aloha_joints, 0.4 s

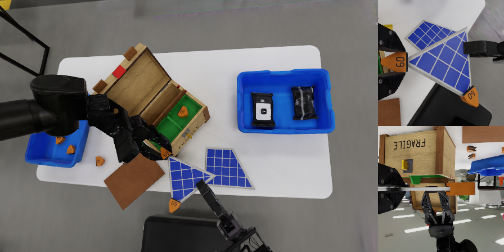R joints 39 -52 19 -120 72 3 -32, 278 -122 183, 77 64 1, -3 2 100, 5. L joints 68 154 45 -93 39 -17 -44, 369 -1 194, -29 -43 -86, -63 75 -17, 32. Camera 296 -199 855, 23 18 -96, 6 -98 -17
[1.179, 2.692, 0.787, -1.622, 0.677, -0.293, -0.774, 0.31, 0.676, -0.901, 0.339, -2.093, 1.254, 0.045, -0.563, 0.05]

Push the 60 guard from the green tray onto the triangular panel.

[1.162, 2.733, 0.795, -1.655, 0.714, -0.224, -0.783, 0.00, 0.676, -0.901, 0.339, -2.093, 1.254, 0.045, -0.563, 0.00]
